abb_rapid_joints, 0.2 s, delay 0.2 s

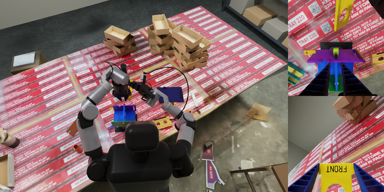R joints -69 -37 41 -87 -36 35 -16, 635 43 188, 81 55 -21, 29 -68 -68, 78. L joints 49 175 80 -59 127 95 50, 441 94 217, 7 1 -100, -4 -100 -1, 25. Camera -200 -37 1220, 55 -1 -83, -6 -100 -3
T_ROB_R: MoveAbsJ [-69.1,-36.6,40.9,-86.6,-35.9,34.7,-15.7], vmax, fine, tool0;
T_ROB_R: g_MoveTo 77.6;
T_ROB_L: MoveAbsJ [48.6,174.9,80.2,-58.8,126.7,94.8,50.5], vmax, fine, tool0;
T_ROB_L: g_MoveTo 24.8;

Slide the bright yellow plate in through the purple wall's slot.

T_ROB_R: MoveAbsJ [-66.6,-39.3,48.8,-78.9,-57.8,11.6,-21.7], vmax, fine, tool0;
T_ROB_R: g_MoveTo 36.8;
T_ROB_L: g_MoveTo 26.1;
